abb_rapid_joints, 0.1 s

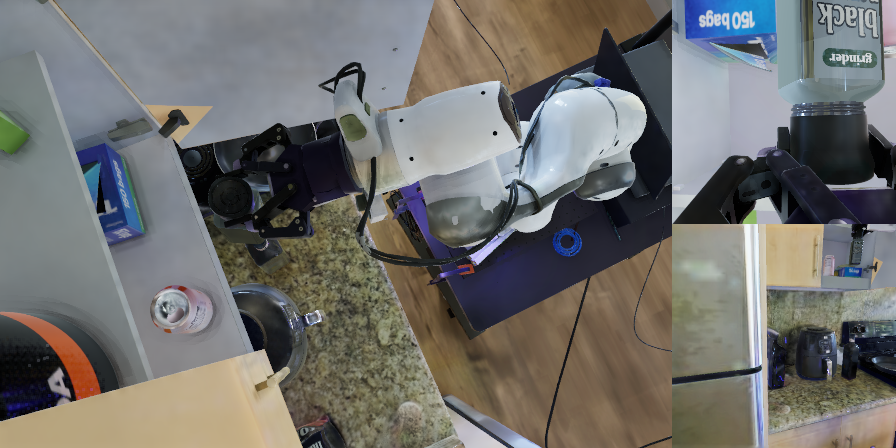R joints -24 -15 14 -78 -2 136 4, 589 -80 800, 92 -22 -31, 23 97 1, 54. Camera 540 116 1469, -8 -17 -98, -90 44 0
MoveAbsJ [-24.4,-15.0,13.9,-77.6,-1.7,135.7,4.2], vmax, fine, tool0;
g_MoveTo 53.9;

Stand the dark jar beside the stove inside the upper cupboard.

MoveAbsJ [-23.7,-2.6,16.0,-65.9,-3.2,132.6,2.2], vmax, fine, tool0;
g_MoveTo 13.8;
